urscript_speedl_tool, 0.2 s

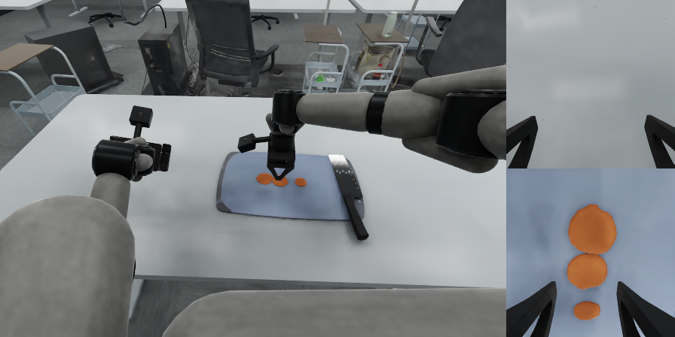R 72 498 479, -1 100 0, 8 0 100, 51. L -281 446 491, -16 63 76, 97 23 2, 89. Base. Camera 548, 0 72 70, 100 0 0

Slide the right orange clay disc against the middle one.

speedl(in_tool([-0.128, -0.006, 0.002, 0.03, -0.04, 0.06]), a=5) # right
rq_move(111) # right
speedl(in_tool([0.000, 0.000, 0.000, 0.00, 0.00, 0.00]), a=5) # left
rq_move(2) # left
set_base([0.000, 0.000, 0.00])
